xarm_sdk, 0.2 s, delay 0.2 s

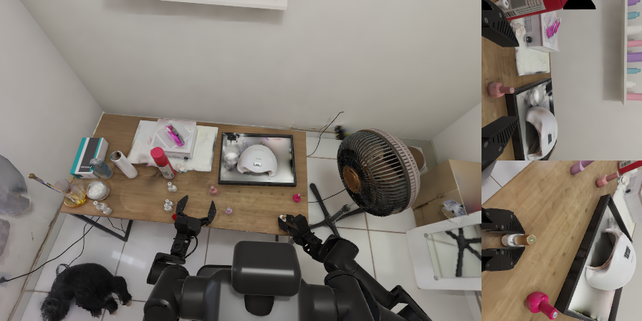R 330 -150 21, 58 41 -71, 58 -81 0, 22. L 380 229 149, 96 -15 -25, -16 -99 -1, 108. Camera 32 58 1183, 46 1 -89, 5 -100 2
right.set_servo_cartesian([330.4, -150.2, 21.1, 179.8, -45.1, 35.7])
right.set_gripper_position(170)
left.set_servo_cartesian([379.8, 229.3, 149.1, -176.9, -75.7, -12.2])
left.set_gripper_position(850)

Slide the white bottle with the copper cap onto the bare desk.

right.set_servo_cartesian([332.7, -136.8, 34.8, 179.8, -45.1, 35.2])
right.set_gripper_position(82)
